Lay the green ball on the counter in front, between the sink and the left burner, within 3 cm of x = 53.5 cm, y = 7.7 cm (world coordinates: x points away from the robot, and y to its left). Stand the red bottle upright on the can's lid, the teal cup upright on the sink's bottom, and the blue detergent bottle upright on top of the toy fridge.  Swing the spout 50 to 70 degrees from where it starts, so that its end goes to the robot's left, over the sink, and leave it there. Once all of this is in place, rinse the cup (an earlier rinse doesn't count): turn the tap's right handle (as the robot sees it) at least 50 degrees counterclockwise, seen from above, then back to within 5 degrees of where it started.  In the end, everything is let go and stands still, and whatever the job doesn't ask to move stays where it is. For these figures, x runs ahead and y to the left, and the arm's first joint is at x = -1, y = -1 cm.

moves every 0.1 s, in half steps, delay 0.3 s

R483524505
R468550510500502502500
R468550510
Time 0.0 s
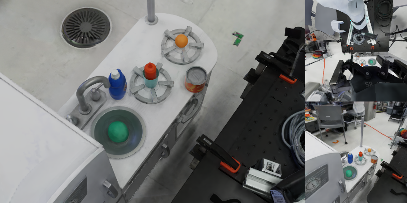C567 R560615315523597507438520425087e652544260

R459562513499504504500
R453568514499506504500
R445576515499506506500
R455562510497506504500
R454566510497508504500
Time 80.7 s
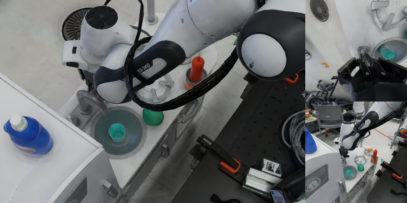C567 R458761368482598495569509428020e556628336

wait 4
R500500502502494502490
R500500502504486503490
R500500502506470503490
R500500502508460503490
R500500502509452504490
R500500502511448504490
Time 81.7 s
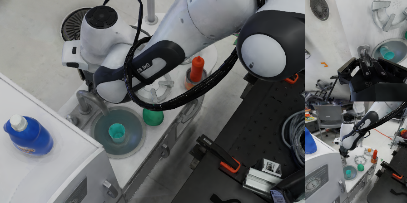C567 R458761368482598494573509432020e556628336

R500500502511446504490
R500500502511444504490e504502503
R500500502511444504490e504502503
R500500502511446504490
R500500502511446504490
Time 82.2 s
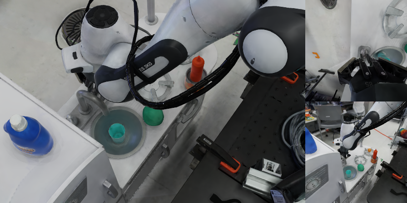C567 R458761368482598494590514458021e557628337

R500500502511446504490
R500502502511446504490
R500502502511446504490
R498502502511446504490
R497502504511446504490
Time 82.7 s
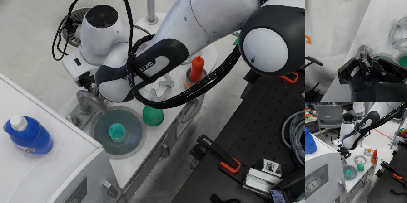C567 R458761368482598494598517488021e557629337

R497502504509452504490
R497502504508460503490
R497502504506474503490
R497502504504486503490e500502498
R497502504504494501490e498502498
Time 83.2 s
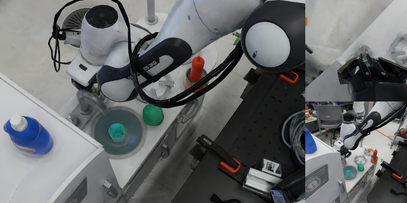C567 R458761368482598494596519523021e558629338

R497502504
R497502504
R497502504
R497502504
R497502504
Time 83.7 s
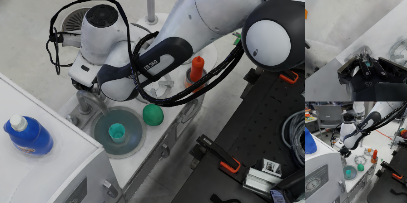C567 R458761368482598494594519528021e559629339

R497502504
R497502504
R497502504
R497502504
R497502504
R497502504502506500490
R497502504500514500490
R497502504496530499490
R497502504494546499490
R497502504492554497490
R497502504494558497490
R497502504494560497490
R497502504495560495490
R497502504495560495490
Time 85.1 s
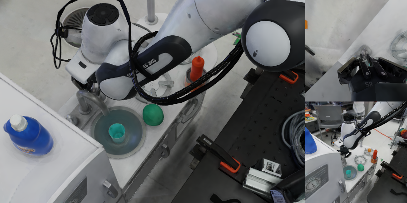C567 R458761368482598492598519505021e558629338

R497502504494560497490
R498502502494560497490
R500502502494560497490e480488478
R500502502496560497490e480488476
R500502502497560495490
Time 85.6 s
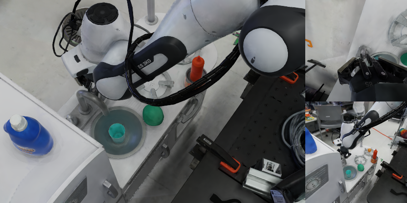C567 R458761368482598492594515469021e557629337

R500502502498552498490
R500502502498544498490
R500502502500530500490
R500502502502520500490
R500502502504512501490
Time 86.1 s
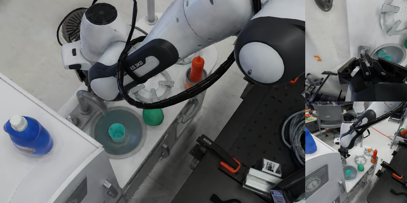C567 R458761368482598492580509440020e555628334

R500502502504508501490
R500502502506506501490
R500502502506506501490
R500502502506506501524
R500502502506506501524
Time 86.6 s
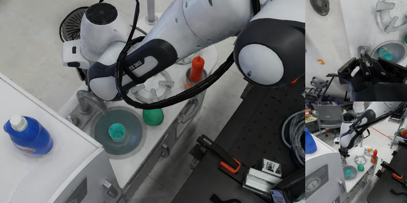C567 R458761368482598492576508436020e554628334

R500502502506506501524
R503502496502506498516
R505500493500504498506
R505498495
R505498497
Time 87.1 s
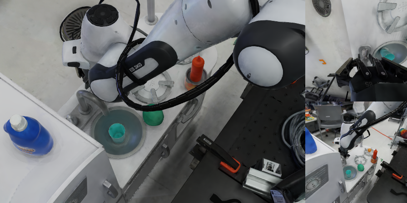C567 R457761369481598494575511435041e554628333

R504496499
R504494501
R502494500
R502494500
R502494498
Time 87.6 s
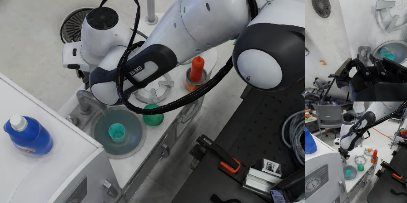C567 R457762369481598495574511434044e554627333

R512466500
R520440500
R531402499
R541374499
R545380496
R546396492
R537434486
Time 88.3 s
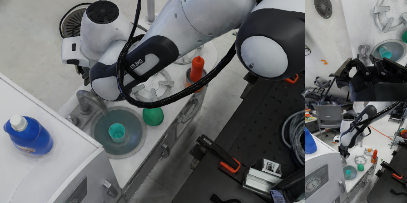C567 R458754369481598495574511434044e554619335

R523466484
R511488484
R502498486
R497500491
R493500495
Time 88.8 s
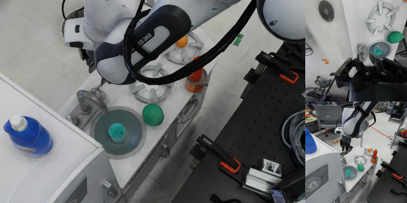C567 R464739370483598495574510433044e557601337

R492498497
R492496497
R494498497
hold
hold
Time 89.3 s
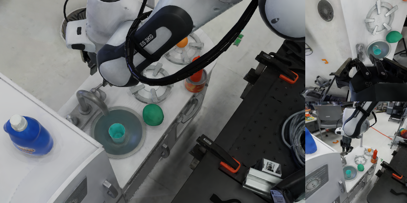C567 R465739369482598495574510433044e557600337

hold
hold
hold
hold
hold
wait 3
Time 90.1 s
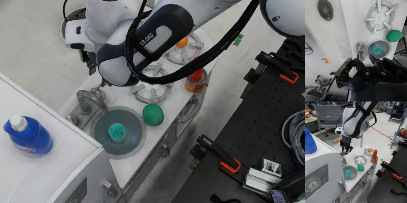C567 R464739368482598494574510433044e557600337

hold
hold
hold
hold
hold
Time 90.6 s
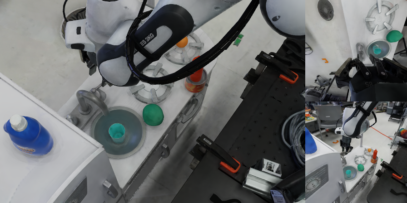C567 R464739369482598494574510434044e557600337

done
